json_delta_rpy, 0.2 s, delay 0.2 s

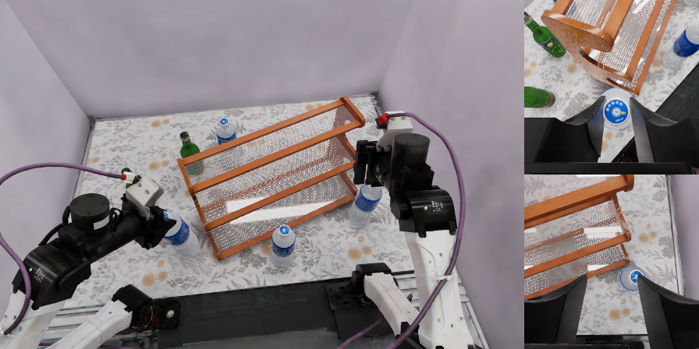R 231 -305 317, 87 -1 -50, -1 -100 0, 60. L 151 168 303, 63 -62 -46, -71 -70 -3, 29. Camera -179 -27 953, 54 -3 -84, -9 -100 -2

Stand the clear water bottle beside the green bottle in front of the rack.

{"left": {"position": {"x": -15.3, "y": -19.6, "z": 0.0}, "rotation": {"roll": -0.1, "pitch": -0.3, "yaw": -5.2}, "grip": 0.00}}
